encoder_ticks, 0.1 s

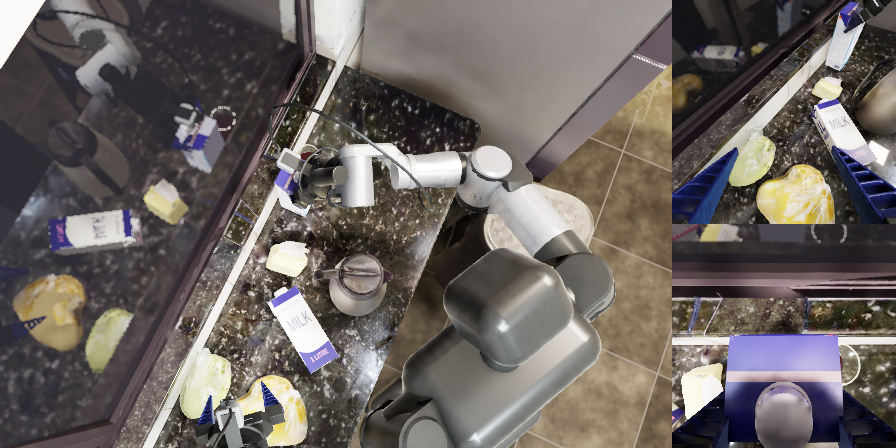R joints -83 -25 53 -70 -54 72 -57, 558 41 174, 51 26 -82, 47 -88 1, 75. L joints 66 50 70 -131 124 52 137, 240 419 285, 75 -29 -59, -39 -92 -4, 103. Camera 159 244 1541, 18 -15 -97, -61 -79 1
1099,1766,2651,1247,1439,2865,1395,75,2798,2615,2843,563,3464,2641,3611,103

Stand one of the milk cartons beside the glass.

1095,1787,2650,1290,1437,2846,1377,35,2798,2615,2843,563,3464,2641,3611,103
